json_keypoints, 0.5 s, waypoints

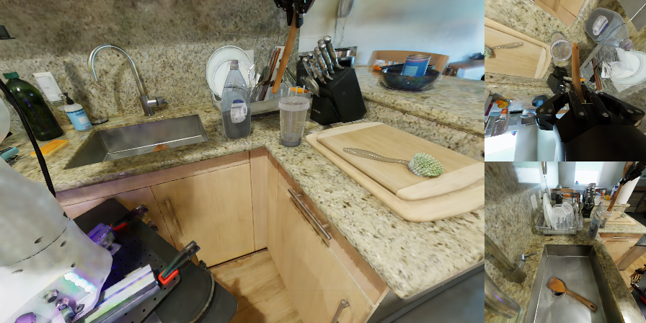R 642 -167 529, 57 12 -81, 13 96 23, 25. Camera 53 -431 516, 65 53 -55, 59 -80 -7
{"arm": {"points": [573.0, -180.8, 626.3, 639.0, -188.0, 523.9, 644.6, -145.0, 534.2]}}

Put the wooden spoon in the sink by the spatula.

{"arm": {"points": [548.1, 11.9, 606.2, 587.0, 22.4, 492.8, 582.8, 41.9, 494.9]}}
